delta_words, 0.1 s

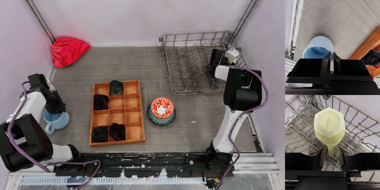R 445 798 617, 65 53 54, 64 -1 -77, 44. L -419 780 362, -14 93 33, 85 -6 52, 5. Camera 855, -1 87 50, 100 2 0

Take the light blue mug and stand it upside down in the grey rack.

R left 7 up 30 near 4 tipaway 0 open 1 L close 5
